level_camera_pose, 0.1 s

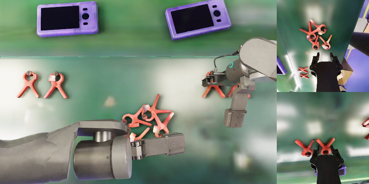R 233 680 139, -7 100 2, -100 -7 0, 47. L -34 605 -32, 8 100 6, 6 5 -100, 48. Camera 696, -1 99 16, 100 1 0
R558670285493600502400493500047 L491651242508600506506505400048

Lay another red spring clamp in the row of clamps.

R558670285493600502400493500048 L493651241508600506510505401048
